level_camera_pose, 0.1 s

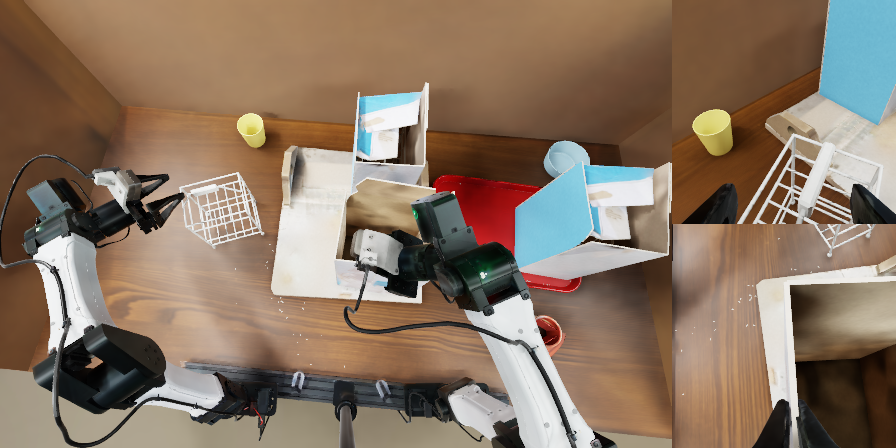R 61 612 123, -61 79 12, 20 1 98, 5. L -345 632 290, 72 26 65, 67 0 -74, 54. Camera 924, 0 95 32, 100 0 0
R515653281439579512520501598005 L414658323572526565567500426054

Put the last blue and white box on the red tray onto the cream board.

R514654280438578510517501598000 L414658323572526565567500426055
